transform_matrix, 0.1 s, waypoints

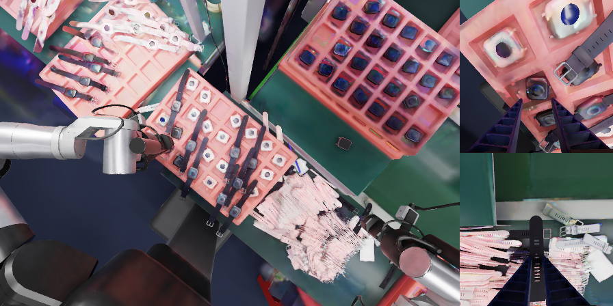R 461 -403 96, 18 0 -98, 1 -100 0, 18. L 208 292 63, 0 -1 -100, 90 -44 1, 43. Camera 369 115 801, -3 -2 -100, 63 -78 -1
right matrix: 0.984 0.007 0.181 0.461 0.008 -1.000 -0.003 -0.403 0.181 0.004 -0.984 0.096; gripper: 0.018
left matrix: 0.435 0.900 0.004 0.208 0.900 -0.435 -0.009 0.292 -0.006 0.007 -1.000 0.063; gripper: 0.043

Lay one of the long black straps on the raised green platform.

right matrix: 0.984 0.009 0.176 0.467 0.010 -1.000 -0.005 -0.398 0.176 0.007 -0.984 0.108; gripper: 0.006
left matrix: 0.429 0.903 0.008 0.207 0.903 -0.429 -0.012 0.292 -0.008 0.013 -1.000 0.060
